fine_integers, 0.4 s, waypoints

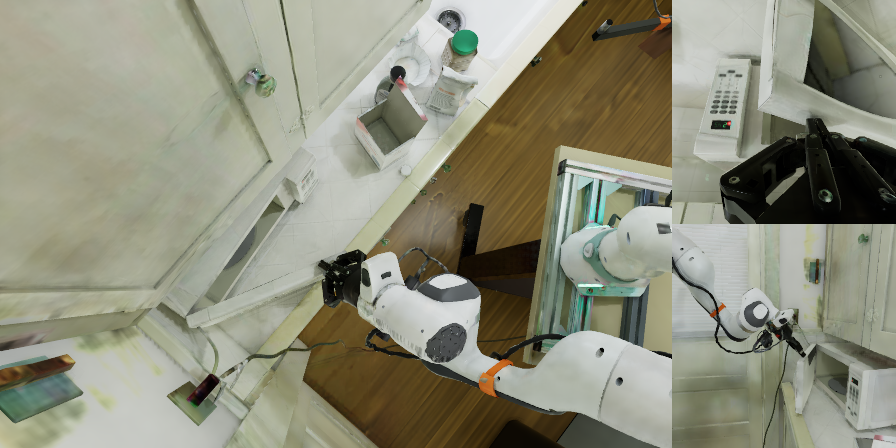R 638 168 278, 62 -25 -75, 36 93 -2, 0. Camera 612 209 1201, 3 -14 -99, -98 -21 1
63765,16755,27781,4359,23832,-1903,0

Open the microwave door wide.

59477,22802,26332,4459,24534,-1657,0
